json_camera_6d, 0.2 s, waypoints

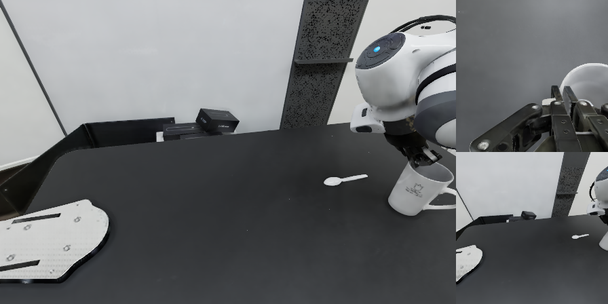R 458 21 546, 64 52 56, 20 59 -78, 8. Camera 463, 2 -79 -61
{"arm": {"position": [0.458, 0.021, 0.546], "rotation": [0.737, -0.620, -0.271, 0.204, 0.586, -0.784], "gripper": 0.008}}

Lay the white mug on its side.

{"arm": {"position": [0.458, 0.021, 0.543], "rotation": [0.736, -0.620, -0.271, 0.204, 0.585, -0.785], "gripper": 0.000}}
